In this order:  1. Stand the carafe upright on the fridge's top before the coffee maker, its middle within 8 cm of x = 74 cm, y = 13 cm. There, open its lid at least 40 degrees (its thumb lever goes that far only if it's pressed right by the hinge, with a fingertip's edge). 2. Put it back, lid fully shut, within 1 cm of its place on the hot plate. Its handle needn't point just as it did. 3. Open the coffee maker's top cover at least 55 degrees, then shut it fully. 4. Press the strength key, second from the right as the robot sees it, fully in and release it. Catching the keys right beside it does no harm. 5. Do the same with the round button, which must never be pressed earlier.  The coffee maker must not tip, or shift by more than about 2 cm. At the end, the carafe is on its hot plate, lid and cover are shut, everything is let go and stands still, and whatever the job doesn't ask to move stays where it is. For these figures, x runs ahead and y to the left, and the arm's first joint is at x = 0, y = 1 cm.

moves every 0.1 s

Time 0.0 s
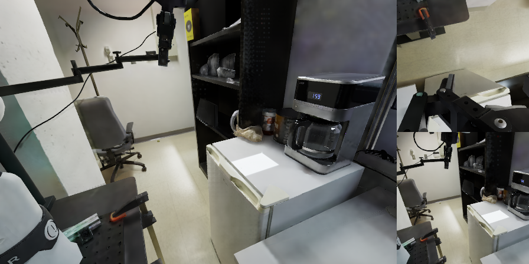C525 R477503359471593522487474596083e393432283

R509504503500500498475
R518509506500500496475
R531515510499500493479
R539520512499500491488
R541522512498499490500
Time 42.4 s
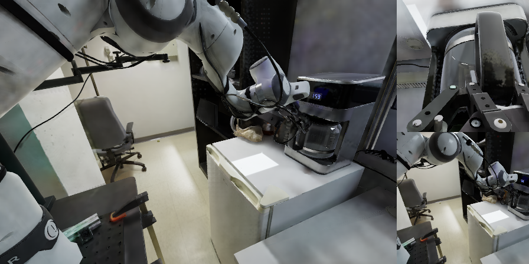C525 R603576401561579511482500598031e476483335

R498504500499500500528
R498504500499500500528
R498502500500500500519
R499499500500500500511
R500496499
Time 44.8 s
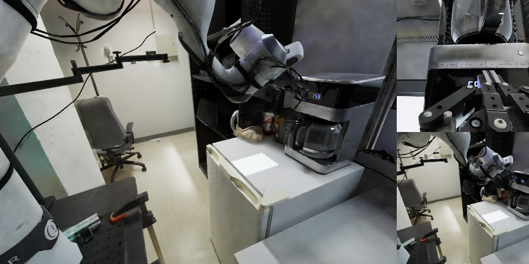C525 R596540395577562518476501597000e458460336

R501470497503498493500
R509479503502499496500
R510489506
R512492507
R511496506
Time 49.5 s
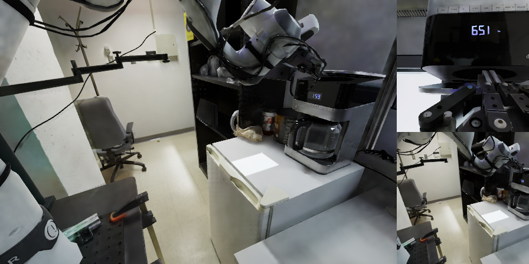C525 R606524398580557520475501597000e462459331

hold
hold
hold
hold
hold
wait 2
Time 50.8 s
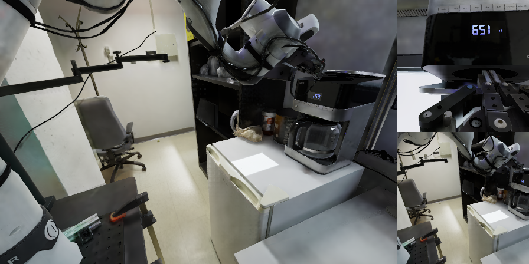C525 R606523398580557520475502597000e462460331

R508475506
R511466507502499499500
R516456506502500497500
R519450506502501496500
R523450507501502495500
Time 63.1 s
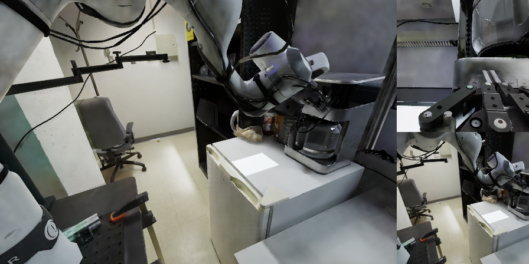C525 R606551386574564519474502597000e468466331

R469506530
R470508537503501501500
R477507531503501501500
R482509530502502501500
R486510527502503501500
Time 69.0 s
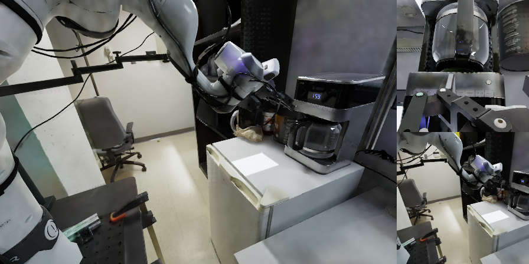C525 R584552405575563518475502597083e450465348

R477494486
R478495487
R480496488502499502500
R482496490502499502500
R484497491
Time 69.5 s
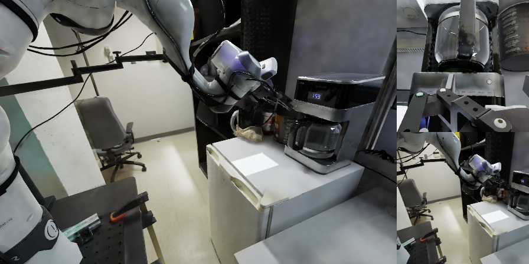C525 R582551403575563518475502597083e448463348

R486497492
R486497493
R486497493
R488497493
R490499493
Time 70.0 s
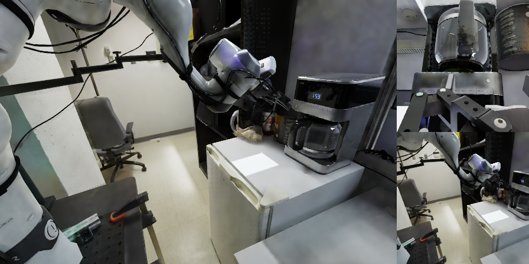C525 R579550402574564520474500597083e446461346

R494500495
R497502497
R500502500
R502502501
R503501502
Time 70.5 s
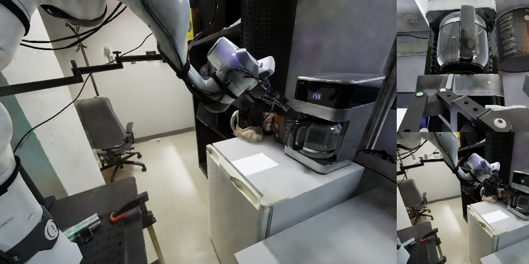C525 R577550401574565520474499597083e445459345

R503500502
R503500502
R503500502
R503500502
R503500502
R503500502
R503501502
R503501501
R503502501
R503501500
R502501499
R502500499
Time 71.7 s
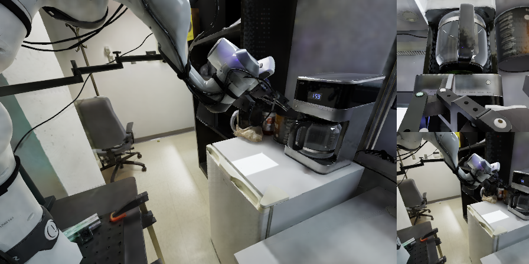C525 R578551402574564520474500597083e446460346

hold
hold
hold
hold
hold
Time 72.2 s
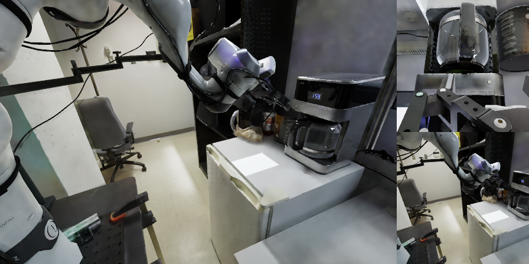C525 R578551401574564520474500597083e446460346

hold
hold
hold
hold
hold
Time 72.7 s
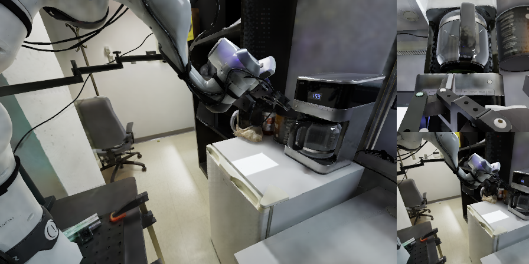C525 R579551401574564520474500597083e446460346

hold
hold
hold
hold
hold
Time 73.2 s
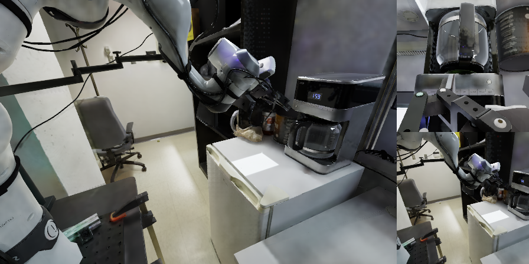C525 R578551402574564520474500597083e446460346

done
